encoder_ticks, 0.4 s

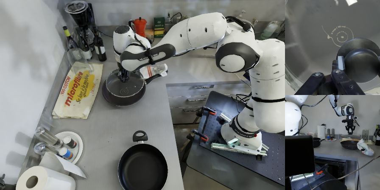R joints 3 33 0 -89 -3 127 0, 723 32 196, 8 -2 -100, -7 100 -3, 46. Camera 319 554 921, 27 -51 -82, -89 -47 0
2082,2422,2046,1041,2019,3497,2052,46

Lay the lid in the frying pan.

2063,2536,2045,1143,2041,3499,2062,6
